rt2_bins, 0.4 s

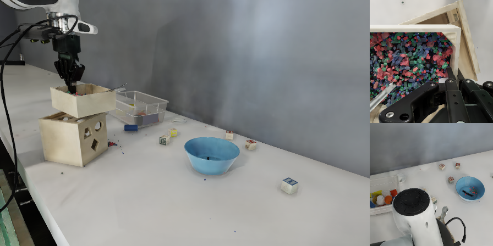R 303 17 221, 0 2 -100, -21 98 2, 6. Camera 66 -736 362, 67 67 -32, 71 -70 5

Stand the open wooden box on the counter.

0 136 92 126 129 128 128 254
